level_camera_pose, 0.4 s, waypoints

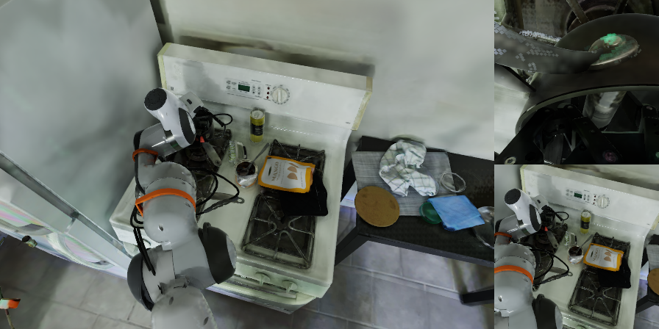R -197 827 704, 16 88 45, -98 12 12, 52. Camera 891, 0 84 54, 100 0 0
R451707426516588545402512512052

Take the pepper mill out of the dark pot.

R450707428519586548402513514008
